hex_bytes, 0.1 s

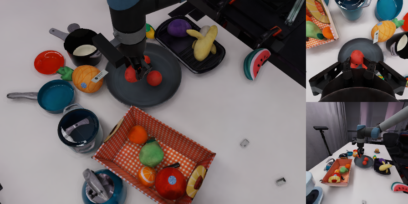R -56 630 418, -1 100 0, -65 0 76, 40. Camera 753, 0 89 45, 100 0 0

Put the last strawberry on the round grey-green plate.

7F880C8B17FD80480CFFC
